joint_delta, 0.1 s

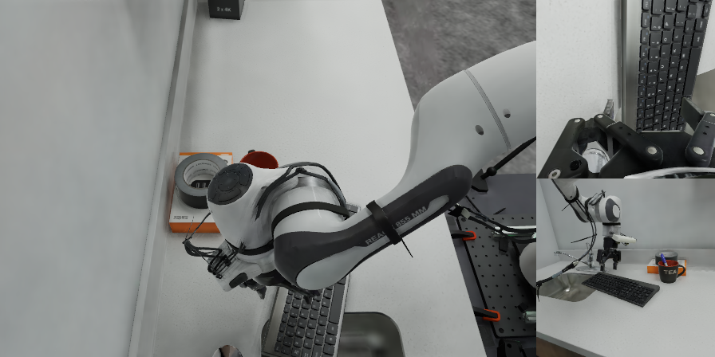R joints 4 31 2 -92 6 110 -70, 616 91 53, -25 10 -96, -93 26 26, 83. Camera 665 405 865, -3 -59 -81, -100 5 0

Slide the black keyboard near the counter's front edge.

R506510495513490500523500
